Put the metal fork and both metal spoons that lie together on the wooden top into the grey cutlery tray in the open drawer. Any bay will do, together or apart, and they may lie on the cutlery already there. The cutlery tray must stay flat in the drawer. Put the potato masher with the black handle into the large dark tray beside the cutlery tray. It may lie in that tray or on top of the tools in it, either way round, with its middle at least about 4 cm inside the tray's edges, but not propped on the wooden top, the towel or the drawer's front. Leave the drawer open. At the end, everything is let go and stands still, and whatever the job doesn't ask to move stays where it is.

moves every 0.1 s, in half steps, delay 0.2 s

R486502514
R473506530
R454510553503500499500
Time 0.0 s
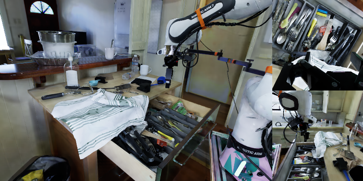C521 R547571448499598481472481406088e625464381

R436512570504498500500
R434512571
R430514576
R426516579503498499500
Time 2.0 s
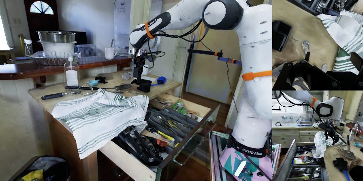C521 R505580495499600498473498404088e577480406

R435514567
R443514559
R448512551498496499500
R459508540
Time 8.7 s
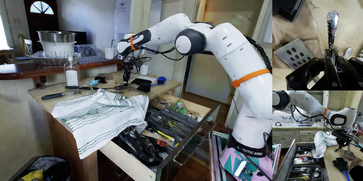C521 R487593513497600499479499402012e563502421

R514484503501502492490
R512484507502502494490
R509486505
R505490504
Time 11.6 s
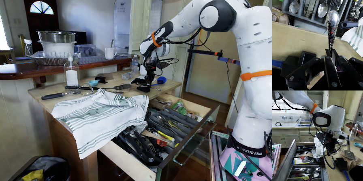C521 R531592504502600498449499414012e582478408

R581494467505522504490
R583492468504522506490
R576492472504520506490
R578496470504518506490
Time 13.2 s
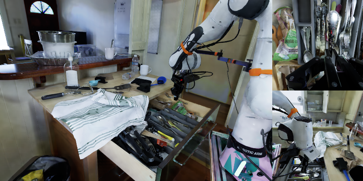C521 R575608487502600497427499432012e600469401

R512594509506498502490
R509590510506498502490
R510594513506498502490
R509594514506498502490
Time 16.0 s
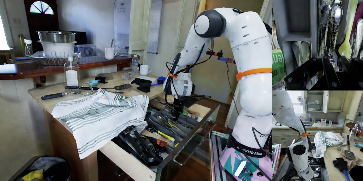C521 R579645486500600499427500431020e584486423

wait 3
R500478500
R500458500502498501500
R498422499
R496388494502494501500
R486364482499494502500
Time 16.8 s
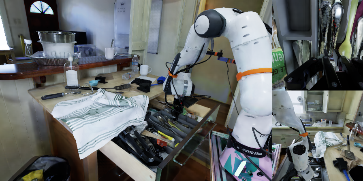C521 R578643488500600501428501431020e584484420

R475352471497494503500
R465350463496494505500
R460354459494494504500
R453362460494492504500
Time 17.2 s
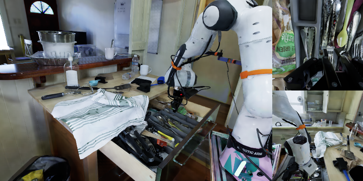C521 R574622491499600504432502427020e591475409

R445368464496492505500
R434382470496492505500
R423392478497492503500
R419414488497492501500
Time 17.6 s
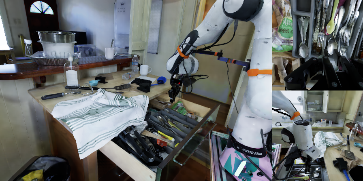C521 R564604489495600504436500423020e600468400

R418434496499492497500
R428454498498494495500
R428472502498494495500
R424482507498494495500
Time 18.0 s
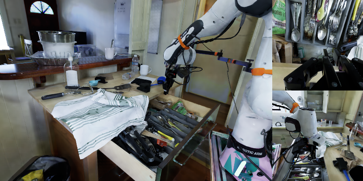C521 R552594489492600504440499420020e603467397

R427490510498496495500
R418500511498496495500
R413506513498496495500
R416510512496496494500
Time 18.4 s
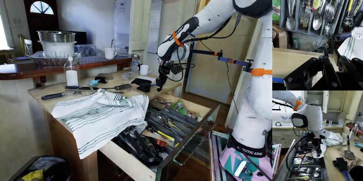C521 R539590491490599506444500417020e598468398

R412512515495496496500
R412512517497494497500
R416510517497494497500
R414510518497492497500
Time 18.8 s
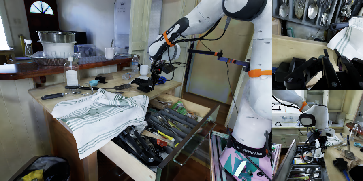C521 R526591493489599506447499415020e590471400

R410510516497492497500
R416510517497492497500
R412510517497490497500
R409510518497490497500
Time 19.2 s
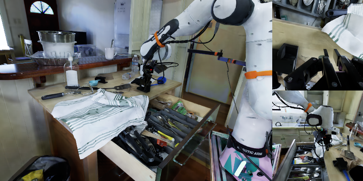C521 R514591495488599506449499414020e583475403

R414510518497492497500
R411510519498492495500
R410512521500492496500
R415512520499492497500
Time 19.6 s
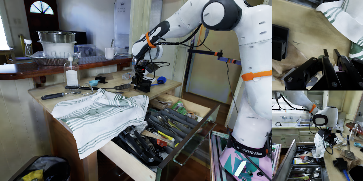C521 R500592498487599507454500411020e575481406

R411512519497494497500
R408512520497494497500
R415510520497494497500
R411512523497496497500
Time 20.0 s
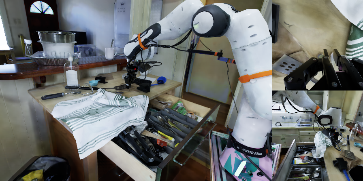C521 R488592500486599507457500409020e569486409

R409512525497496497500
R418512522
R424512520498498495500
R431514518
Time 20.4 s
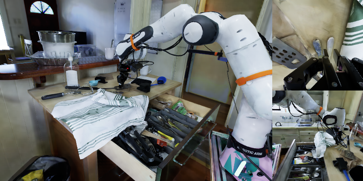C521 R474593503484599506462500408020e563495413

R438512515
R454510512
R461510511500502496500
R469508509
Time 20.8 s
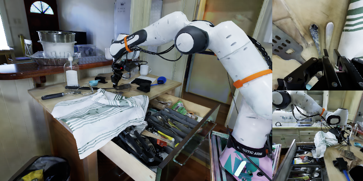C521 R466593504484599506463500407020e558502416

R474508505
R477506504497504497500
R480506501497504497500
R480508501496504494500
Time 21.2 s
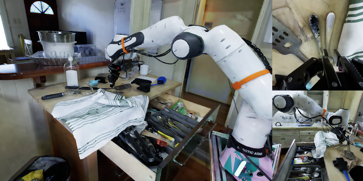C521 R462594506484598507464501407020e556507418

R481508499496504494500
R483508500498504495500
R487508499498504495500
R493508497498504495500
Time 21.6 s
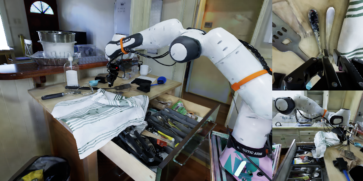C521 R459594506484598507464500407020e556510419

R498508495498504495500
R500506494498504495500
R503506493498504495500
R503506493498504495500
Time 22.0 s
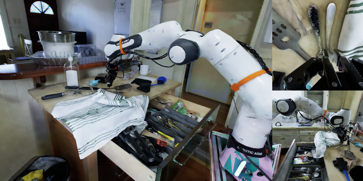C521 R458594507483598507465501406020e555512419

R502506494498504495500
R501504498
hold
R503502503
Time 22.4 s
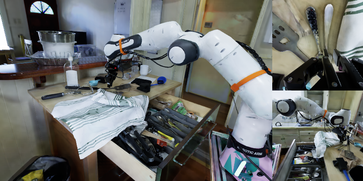C521 R458594505485599505463499407020e555512420

R505500504
R505500504
hold
hold
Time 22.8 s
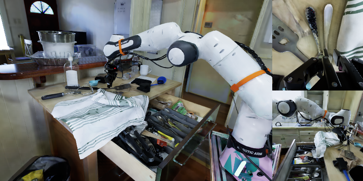C521 R458595506486599506463500407020e554513420

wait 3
R494516498
R488534498500496500500
R487546499
R487554501
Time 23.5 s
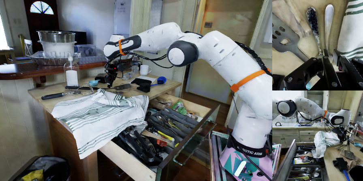C521 R458596506486599506463500407020e554514420

R489548506
R489538511
R489528511
R489520511502498505500
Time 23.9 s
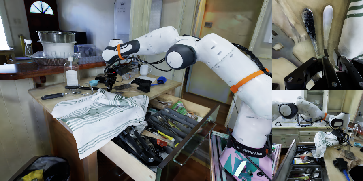C521 R458603505488599504463500407020e553517421

R490514509502498505500
R488510508502498505500
R488512508502498505500
R488514508502498505500
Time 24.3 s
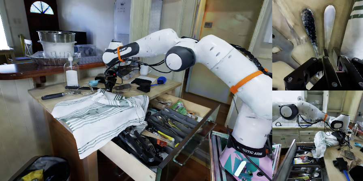C521 R458605505488599504463499407020e553519421

R491516507502498505500
R491516507502498505500
R491516507502498505480
R491516507502498505480
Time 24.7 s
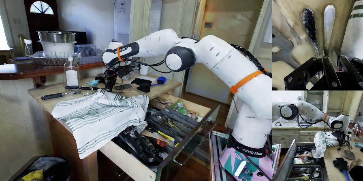C521 R458605505488599504463499407018e553519421

R492516505503498503482
R490516503503498503492
R491516501
R493516502
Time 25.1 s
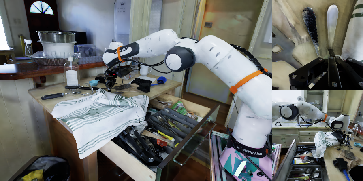C521 R458605506487599505463500407000e553519421

R496516500
R497516501
R498516499
R498516499
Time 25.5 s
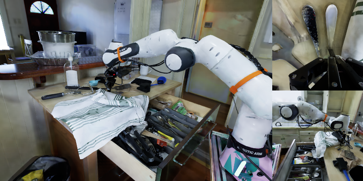C521 R457606506486599505463500407000e553519421

R498516499
R498502499
R498490499
R498466499
R498442499
R500414500
R505392498
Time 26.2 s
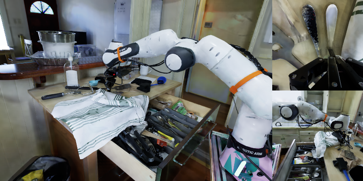C521 R456603506485599506464500407000e553519421

R512406496
R517430496
R521458495
R521476495
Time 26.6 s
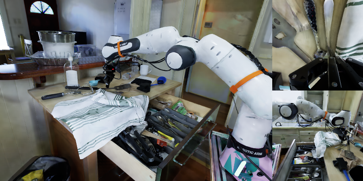C521 R454594507483598506464500407000e554518421

R521482495
R517480496
R512480496
R508486497
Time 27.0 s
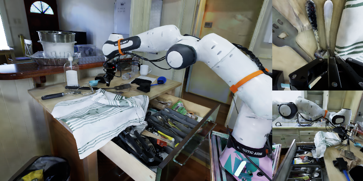C521 R456592507485599505464500407000e554516421

R504494495
R501502496
R500508496
R499506497
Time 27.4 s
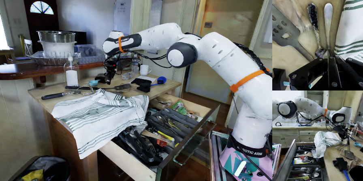C521 R457590506486599505464500407000e554515421

R500504500
hold
hold
R499498504
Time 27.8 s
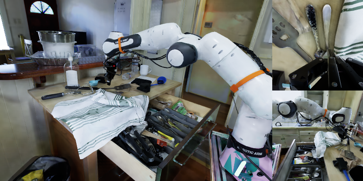C521 R457591506487599505464500407000e554515421

R497498503
R497498501
hold
hold
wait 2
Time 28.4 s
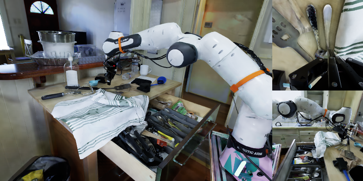C521 R457591506486599506464500407000e554515421

hold
R496516499499494502520
R496530499499490502520
R497548497499484502518
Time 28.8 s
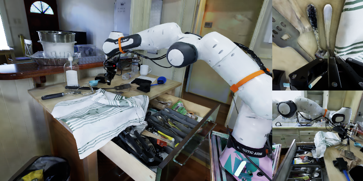C521 R457591506486599506464500407006e554515420

R495558496499482502509
R493550497499484502500
R491546501499490502500
R490542503499492502500
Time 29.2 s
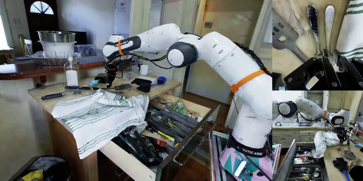C521 R458598505486599505470501405020e554515420

R492534505499494504500
R492532505
R492530505
R490526505
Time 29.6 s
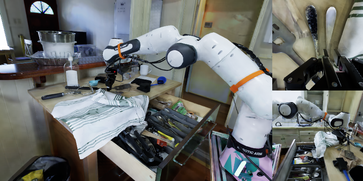C521 R458601505487599505471501404020e554516420

R490526505
R490526505
R489524506
R489522506
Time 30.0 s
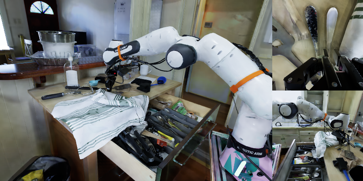C521 R458604505487599505471501404020e553517421

R489520506
R489520506
R489518506
R489518506
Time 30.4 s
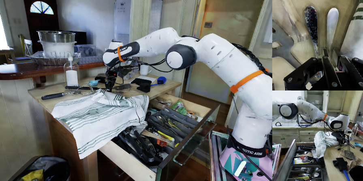C521 R458605505487599505471501404020e553517421

R490516505
R488514504
R488514504
R488512504
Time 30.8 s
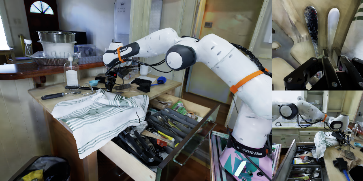C521 R458606505487599505471501404020e553518421

R490512505
R490508505
R490508505
R492508505
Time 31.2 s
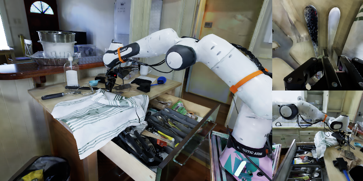C521 R458607505486599504472500404020e553518421

R492508503
R495508502
R496508500
R498508499
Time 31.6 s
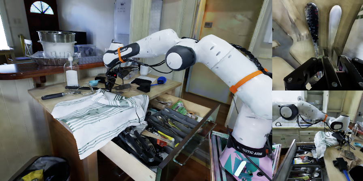C521 R457607506485599504472500404020e553519422

R500508500
R501508498
R501508498
R503508499
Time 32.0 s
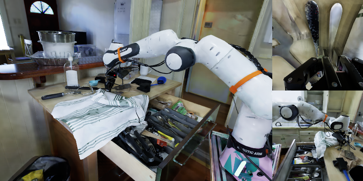C521 R456607506484599505472500404020e553520422

R503508499
R503508497
R503508497
R503508497499500497480
R503508497499500497480
R503508497499500497482
R506502496499500497491
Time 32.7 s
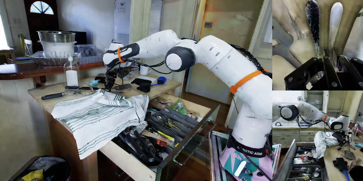C521 R456607506484599505472500404009e553520422

R506502496499500497492
R506502496499500497492
R506502496
R506502496
